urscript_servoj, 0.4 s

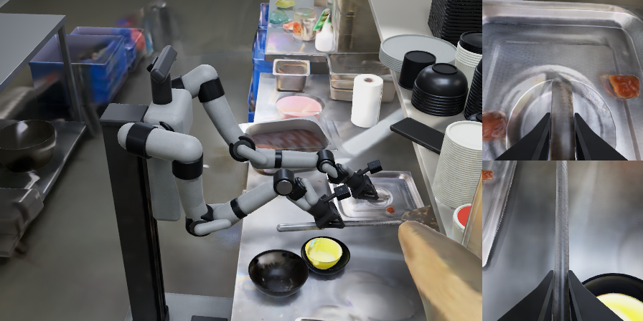R joints 3 -1 -11 -128 -11 77 -11, 590 -107 111, 73 16 -67, 21 -98 -1, 13. L joints -18 -22 16 -68 -18 36 3, 725 156 32, 78 10 -62, 13 -99 -1, 21. Torso joints 649. Base. Camera 429 -1488 1276, -9 82 -56, 99 11 0
servoj([0.0590, -0.0144, -0.1921, -2.2275, -0.1949, 1.3409, -0.1897]) # right
rq_move(219) # right
servoj([-0.3168, -0.3777, 0.2710, -1.1802, -0.3216, 0.6276, 0.0463]) # left
rq_move(197) # left
set_torso([0.649])
set_base([0.000, 0.000, 0.0000])

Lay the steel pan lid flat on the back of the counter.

rq_move(255) # right
servoj([-0.3534, -0.3784, 0.3032, -1.0811, -0.3234, 0.5565, 0.0482]) # left
rq_move(255) # left
set_base([0.000, 0.000, 0.0005])
